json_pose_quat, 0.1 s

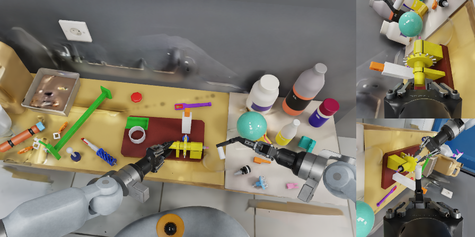R 371 -264 198, 68 66 -32, -8 50 86, 18. L 449 -66 76, 52 -76 -40, -48 12 -87, 24. Camera 84 -4 991, 45 -10 -89, -23 -97 0
{"right": {"position": [0.371, -0.264, 0.198], "rotation": [0.338, 0.152, 0.798, 0.475], "gripper": 0.018}, "left": {"position": [0.449, -0.066, 0.076], "rotation": [0.074, -0.377, 0.746, -0.545], "gripper": 0.024}}

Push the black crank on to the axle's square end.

{"right": {"position": [0.382, -0.256, 0.185], "rotation": [0.328, 0.074, 0.823, 0.459], "gripper": 0.000}, "left": {"position": [0.448, -0.071, 0.074], "rotation": [0.070, -0.376, 0.747, -0.544], "gripper": 0.000}}
